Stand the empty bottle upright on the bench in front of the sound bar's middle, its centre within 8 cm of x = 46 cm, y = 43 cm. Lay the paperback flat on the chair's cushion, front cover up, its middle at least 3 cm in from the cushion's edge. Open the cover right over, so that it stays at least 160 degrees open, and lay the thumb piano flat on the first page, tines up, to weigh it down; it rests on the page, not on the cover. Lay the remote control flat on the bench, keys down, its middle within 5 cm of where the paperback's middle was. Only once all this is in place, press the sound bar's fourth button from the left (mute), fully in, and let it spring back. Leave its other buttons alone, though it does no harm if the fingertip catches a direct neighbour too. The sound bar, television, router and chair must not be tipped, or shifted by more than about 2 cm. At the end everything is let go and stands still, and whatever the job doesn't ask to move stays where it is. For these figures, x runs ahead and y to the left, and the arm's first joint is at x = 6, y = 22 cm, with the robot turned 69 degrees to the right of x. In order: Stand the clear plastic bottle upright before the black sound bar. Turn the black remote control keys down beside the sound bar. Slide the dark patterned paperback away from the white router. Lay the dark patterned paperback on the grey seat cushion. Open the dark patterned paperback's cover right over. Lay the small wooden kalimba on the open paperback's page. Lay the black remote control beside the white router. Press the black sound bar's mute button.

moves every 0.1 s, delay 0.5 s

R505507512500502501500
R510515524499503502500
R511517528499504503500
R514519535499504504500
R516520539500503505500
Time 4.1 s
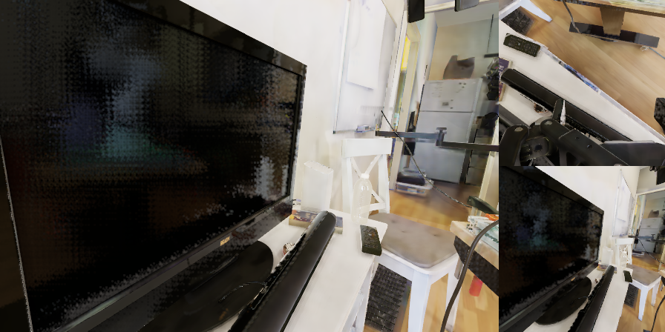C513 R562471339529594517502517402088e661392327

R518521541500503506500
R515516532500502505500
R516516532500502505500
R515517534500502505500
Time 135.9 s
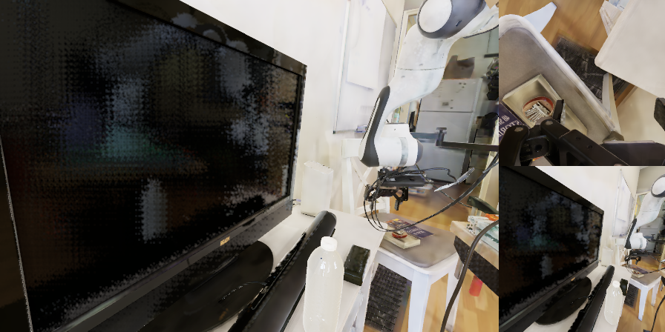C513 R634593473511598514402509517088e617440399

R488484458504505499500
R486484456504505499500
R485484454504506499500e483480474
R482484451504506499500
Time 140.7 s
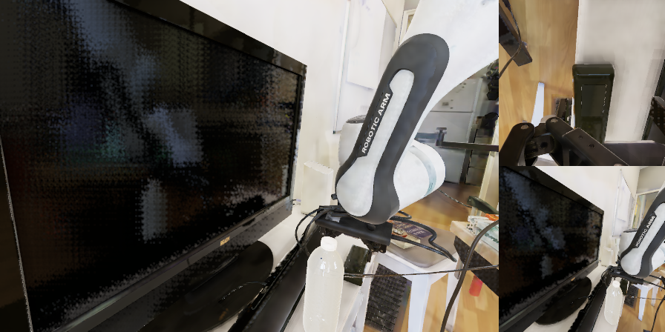C513 R567586386515596525415500552082e581434311

R501498498
R499499499
R498499500
R498499500
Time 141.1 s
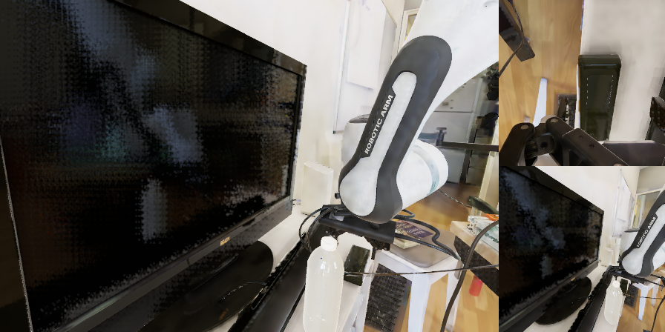C513 R571586386517595526415501552082e581434310

R498499499
R498499499
R498499499
hold
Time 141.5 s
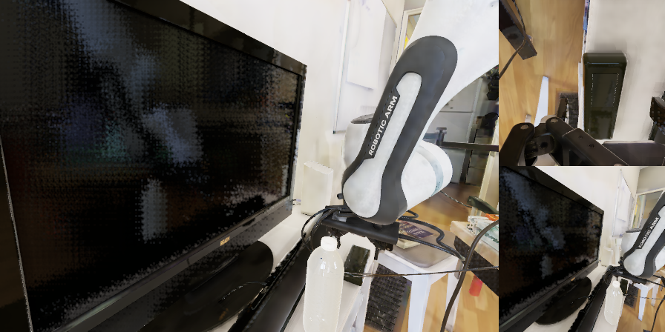C513 R571585386517595526415501552082e582433309

hold
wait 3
R501515502
R501530504
R501539507
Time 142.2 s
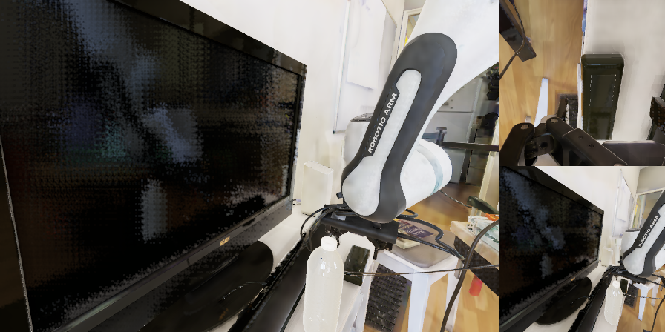C513 R570585386517595526415500553082e581433310

R500544514
R500541516502497499500
R500537516503497499500
R499529512503497499500
R498522508503497500500
R497517506503497500494
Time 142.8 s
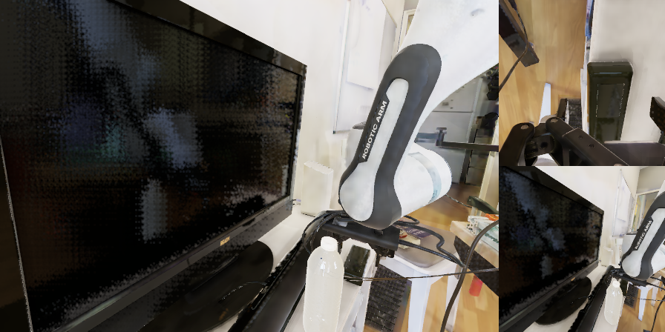C513 R572591385516596524416501554082e579436315

R497513504502498500494e494516500
R498512504502498499495
R498511504502498499500
R499511504502498499500
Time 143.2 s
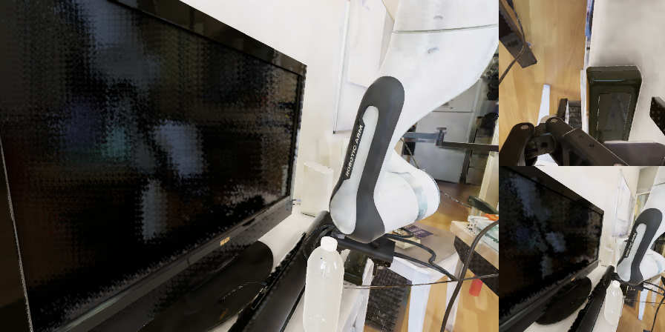C513 R573598388517596524416501554082e575442321

R499511504502498499500
R499511504502497499460
R499511504502497499460
R499511503502497499460
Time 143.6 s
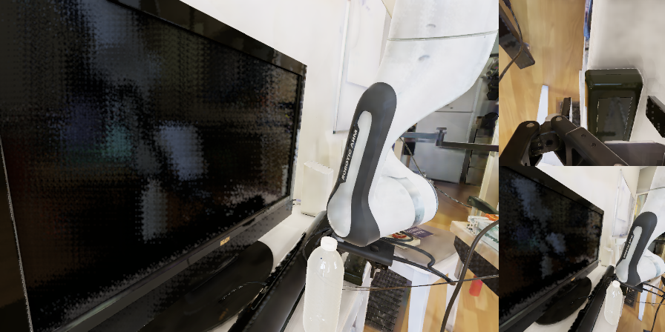C513 R573599388516596524416500554075e574443322

R499509504502498499460
R500507503501499499460
R500507503501499499460
R500507503501499499460
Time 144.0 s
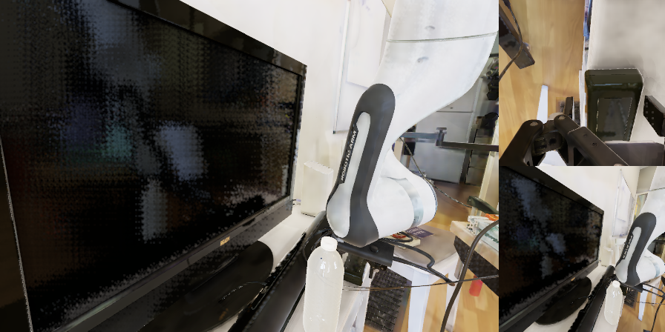C513 R572600388516596525415500553057e574444322

R500507503
R500507503
R500507503
R500507503
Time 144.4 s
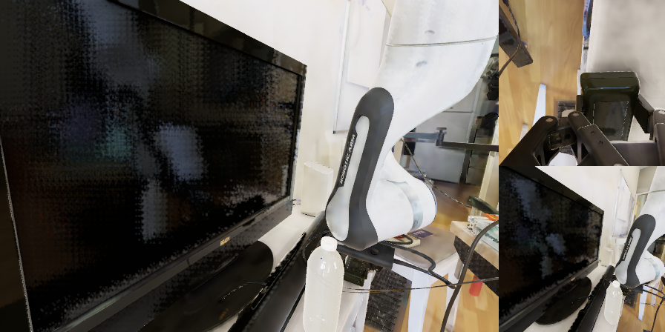C513 R572600389516595525415500552052e574444322

R500494504
R501482505
R504465510
R507451513
R511449509
R512451503497502500490
R512464495496503500490
R511477490495503500490
R510486487495503499490
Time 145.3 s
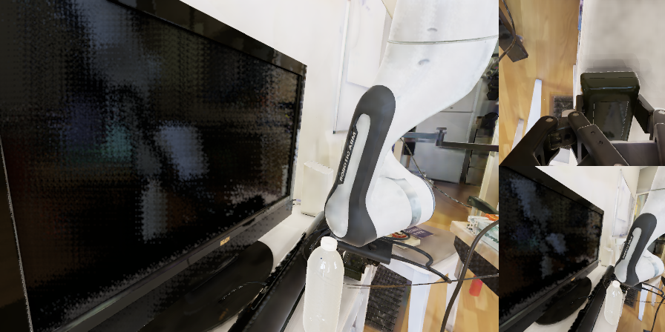C513 R572594395515594530413498550052e576441319

R509491488496502499490
R508492490497502499490
R507492490497502499490
R505492491497502500490
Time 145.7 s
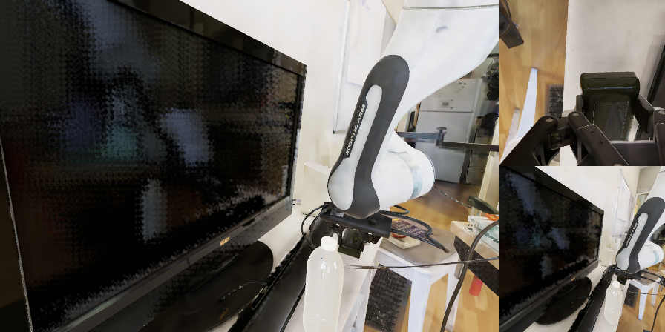C513 R572585397515594529413498550052e578436317

R503494494
R501496496
hold
hold
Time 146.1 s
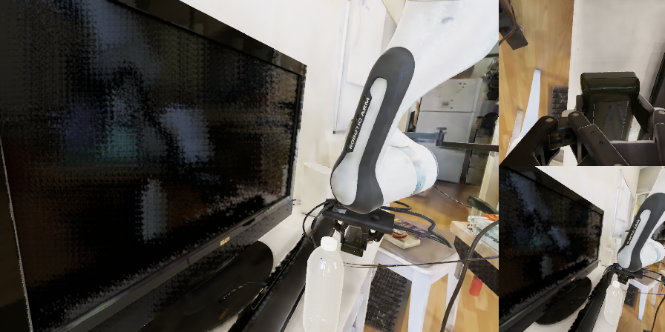C513 R574584396516595528414500551052e580433317

R499502502
R500502503
R500502503
R500502503
